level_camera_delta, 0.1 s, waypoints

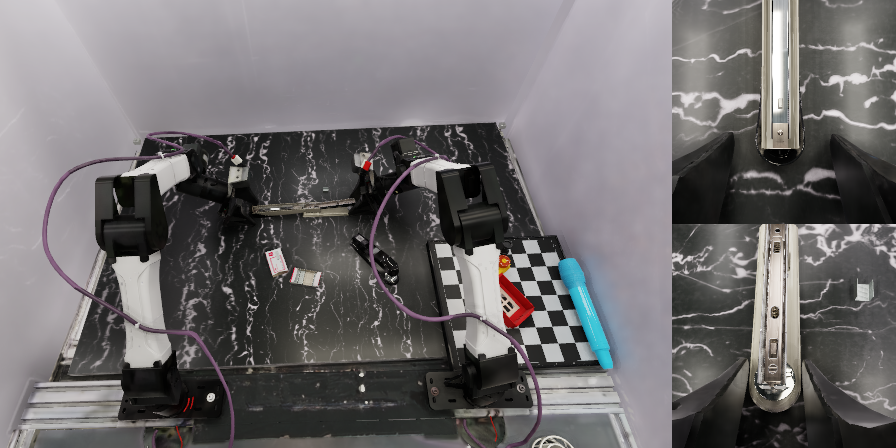R 22 813 590, -92 38 -4, -4 2 100, 36. L -236 815 578, 84 53 3, 4 -1 -100, 68. Camera 835, -2 84 55, 100 2 0

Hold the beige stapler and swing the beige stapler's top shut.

R501502499501500500464 L500500500500500500491
